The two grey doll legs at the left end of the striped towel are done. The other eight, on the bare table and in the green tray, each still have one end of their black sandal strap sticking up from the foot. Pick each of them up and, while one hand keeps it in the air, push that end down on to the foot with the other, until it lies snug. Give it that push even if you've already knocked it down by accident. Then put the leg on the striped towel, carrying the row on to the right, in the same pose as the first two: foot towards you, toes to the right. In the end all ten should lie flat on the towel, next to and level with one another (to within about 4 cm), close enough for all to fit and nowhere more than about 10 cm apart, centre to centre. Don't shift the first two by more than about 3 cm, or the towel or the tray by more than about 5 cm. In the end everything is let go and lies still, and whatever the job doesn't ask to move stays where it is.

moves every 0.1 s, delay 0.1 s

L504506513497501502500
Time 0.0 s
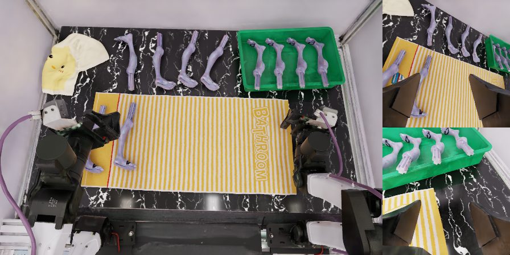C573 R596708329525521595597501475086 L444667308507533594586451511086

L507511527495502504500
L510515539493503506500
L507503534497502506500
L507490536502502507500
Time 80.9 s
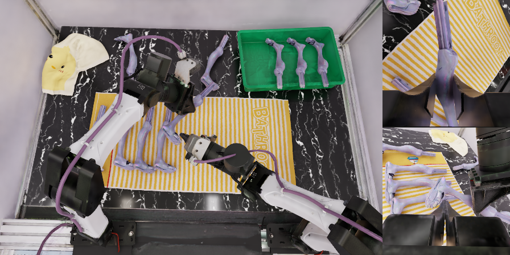C573 R494686304415515550542463583000 L503697328569569523564458435027

R511515506498505494500 L499502497
R506511503498503495500 L499502497
R503507501499502497500 L499502497
R502504500 L499502497
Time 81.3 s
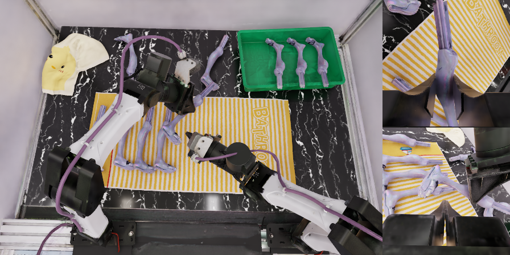C573 R497690305418520553544462581000 L503697328569569523564458435027

L499502497
L499502497
R498499499 L499502497
R498499499 L500502497
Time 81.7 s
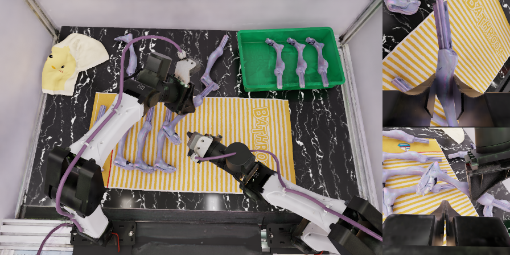C573 R497691305418521554544461581000 L503697327569569523564458435027

R498499499 L500501498
R498499499
R499499499
hold
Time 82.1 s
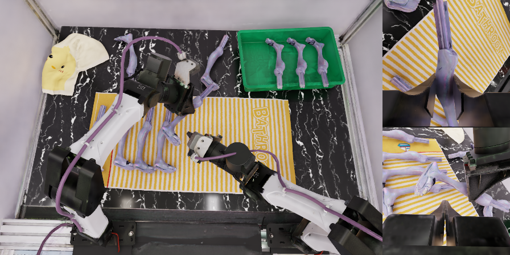C573 R497691305418521554544461581000 L503698327568569523564458436027

R494499503498501503500
R488498505496502504500
R484498508495503506500
R480496513494504507500
R479493509496503507500
R481489504498502507500
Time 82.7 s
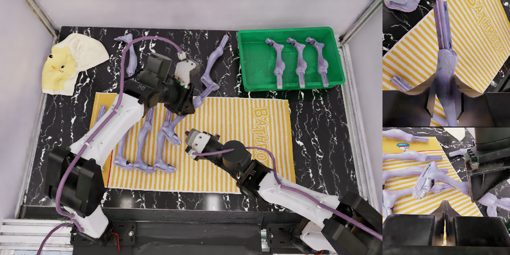C573 R495693307420522555547466582000 L503698327568569522564458436027

R482489499499502506500
R483490498500501505500
R485491500500501504500
R486492501500502504500
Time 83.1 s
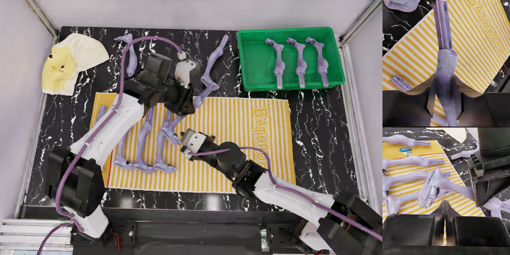C573 R492692305419521555547468582000 L503698327568569522564458436027

R486491501500502504500
R484491500500501504500
R484491499500501504500
R485492500500501504500
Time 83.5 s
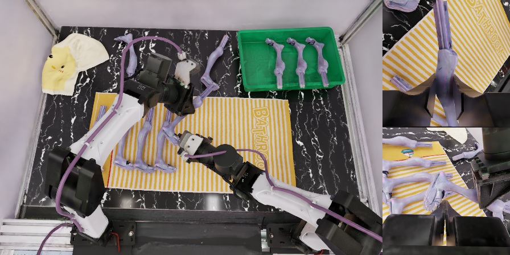C573 R491692305420521556548468581000 L503698327568569522564458436027

R486492500500500504500
R486492500500500504500
R487492501500499504500
R487492500500499504500
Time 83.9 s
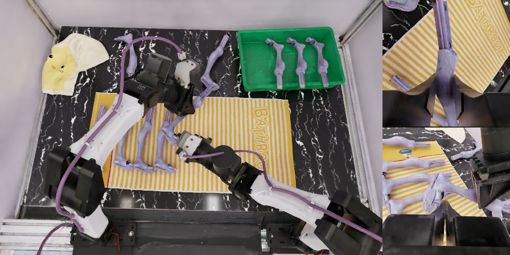C573 R491692305421521558550467580000 L503698327568570522564458436027

R487492500500498504500
R487492500500498504500
R489492499500498503500
R492494497500498503500
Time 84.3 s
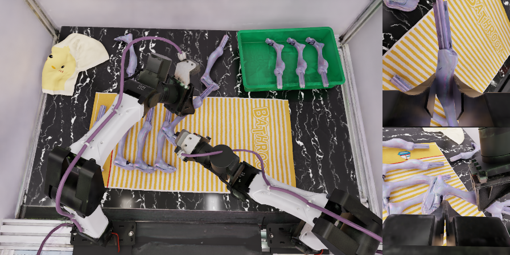C573 R489692306421520558551468580000 L503698327568570522564458435027

R493493497500498503500
R494494497500498502500
R494494497 L501498501
R495494497 L501498501
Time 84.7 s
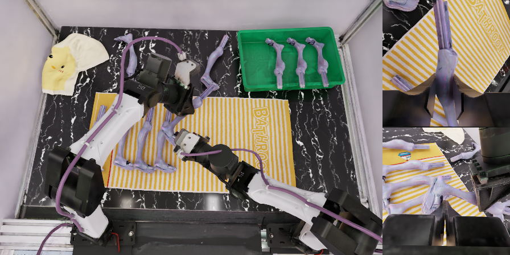C573 R489692306421520558551469580000 L502698327568570522563458435027

R495494497 L501498501
R495494497 L501498501
R502493502 L501498501
R507493505 L501498501
R511492507501498502500 L502498501
R512492508 L502498501
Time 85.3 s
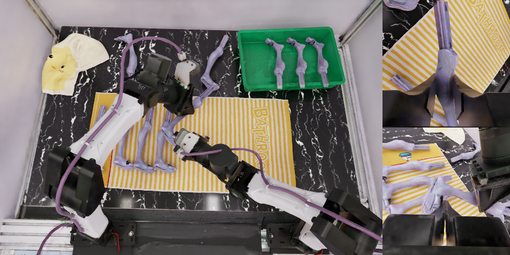C573 R489692306420520557550469581000 L502698326568570522564458435027

R515493506 L501498501
R517493504
R520493503
R522495502
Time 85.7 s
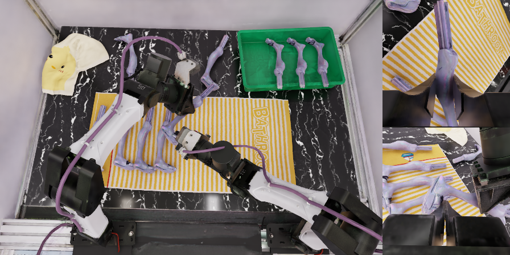C573 R489691306419520555548470582000 L503698327569569523564457436027

R524496502
R525499503
R523503504501503499500
R522510505500504497500
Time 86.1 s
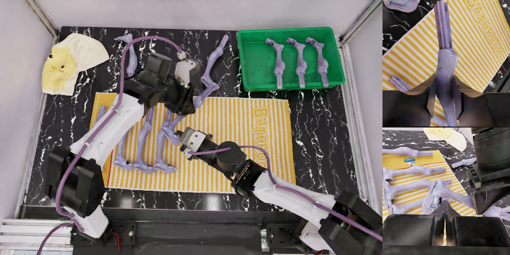C573 R490687306417515553548470583000 L503698327569569523564457437027

R521513505499504496500
R521515505499504495500
R521515505499505495500
R521515505499505495500
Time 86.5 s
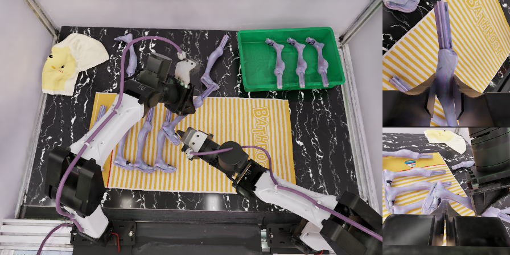C573 R491687306417515553548470583000 L503698327569569523564457436027

R518513505499504496500
R511507504500503497500
R506504503
R502503501
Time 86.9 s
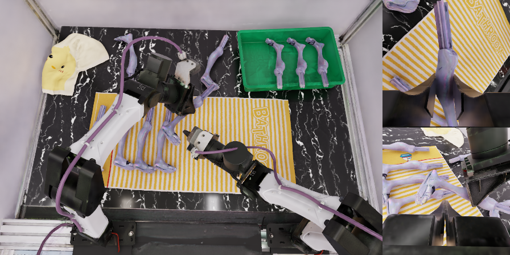C573 R495689306418517555549470582000 L503698327569569523563458435027

R502504500
R502504500
R501503500
hold
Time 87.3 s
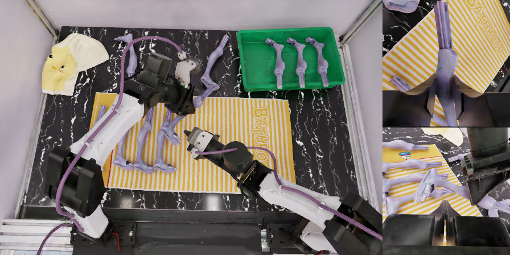C573 R495690307419518556549469582000 L503698327569569523563458435027

hold
hold
hold
R514498496498502499500 L497505495501495505490
R528497493496504499500 L495510491502489509490
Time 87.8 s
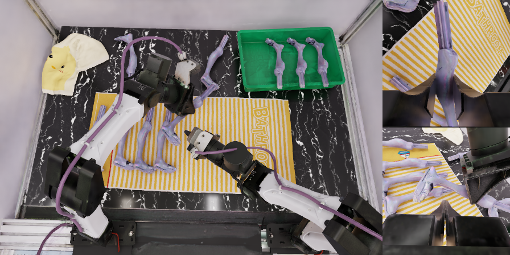C573 R496690306419518556549469581000 L503698327568569523564458435027

R531497493496504498500 L494512490501488510490
R535499505493508497514 L493516491503484512490
R535507516489512495506 L491519495504480514490
R528515514488510494505 L490518498504482512490
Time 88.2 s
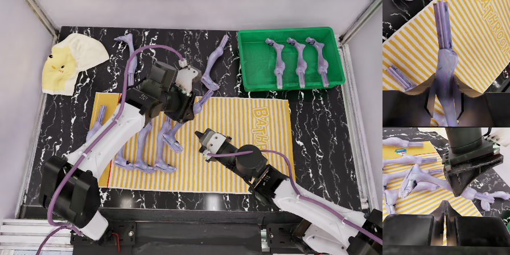C573 R506687306423521561554470579010 L501701321558576529573467440027

R529514519486512494500 L490518499505480512490
R528507522485514495507 L489516501508479512490
R522500522488513497508 L489515502507481510490
R524493525488515498515 L489516499509479510490
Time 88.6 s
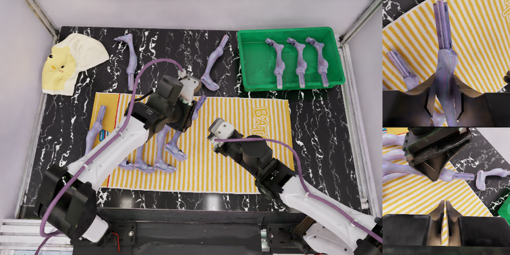C573 R517692312434535567562475574009 L499706316544581539584478450027

R526493525487516497510 L488515501511477509490
R522494521489513498506 L489513503510479508490
R526493525488515498509 L490514502511479507490
R527497524485516497508 L490515505514478506490
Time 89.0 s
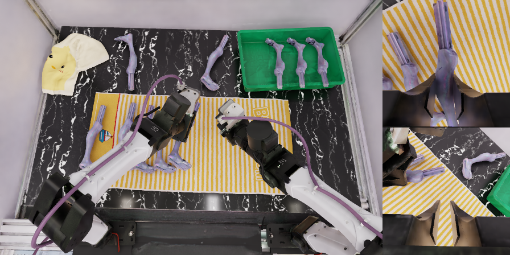C573 R524690318444542571571480567021 L497710313532581548591488460027

R522499520487514497506 L489514505512481505490
R524497524486516497509 L491519505511484504490
R527501523484516496509 L493522511511486502490
R522502520486514497506 L494519511509488501490
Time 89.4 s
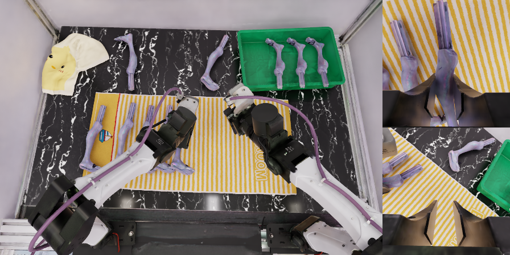C573 R532687325456552573579484559035 L495715311523579557595495469027

R527498523486516497509 L495523509507490501490
R527498521484517497509 L498525510505492500490
R522498519486514497507 L498525509504493501490
R527497523486517497509 L497526507502494502490
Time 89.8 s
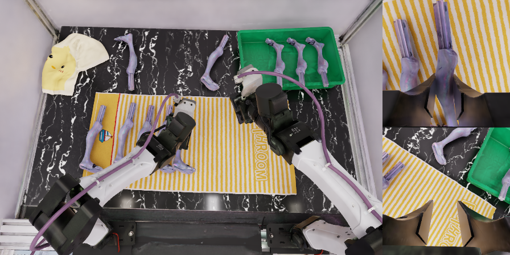C573 R540684333469560573587487548044 L495719312522576561596495472027

R530499521485518496508 L497521506502494502490
R524500518487515497506 L497516507503494501490
R528499522486517497500 L496515505502495502490
R530501521485518497500 L495515504502495502490
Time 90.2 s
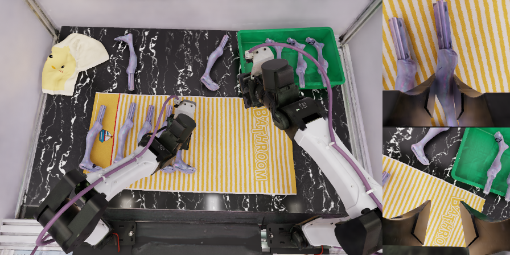C573 R548682339481568570593489536052 L495721313522575562596495473027

R525501519487516497500 L495514504501495503490
R529503521486518497500 L495515503501495503490
R533506518484519496500 L494515503501495503490
R527505517487516497500 L495513502501495503490
